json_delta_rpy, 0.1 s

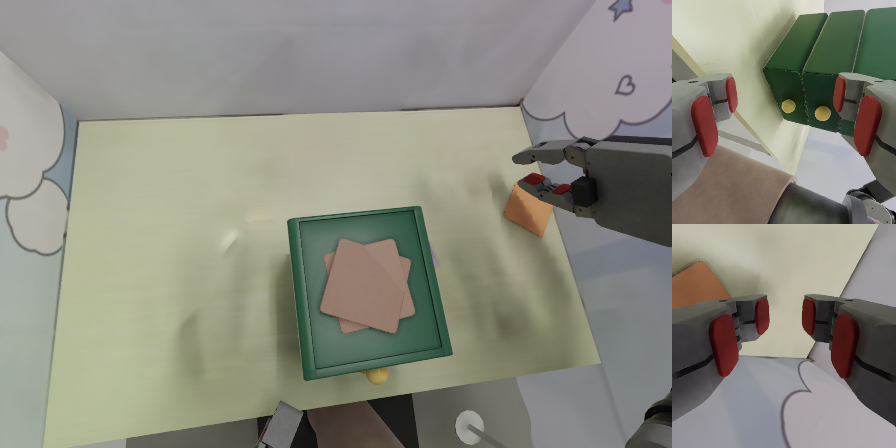R 520 -374 86, 56 11 -82, 73 39 56, 42. L 139 136 91, 75 -50 -44, 36 -24 90, 106. Camera 285 102 629, 26 -14 -95, -11 -99 12

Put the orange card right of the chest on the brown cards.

{"right": {"position": {"x": -7.9, "y": -13.9, "z": -12.2}, "rotation": {"roll": 1.0, "pitch": 2.3, "yaw": -5.4}, "grip": 0.36}}
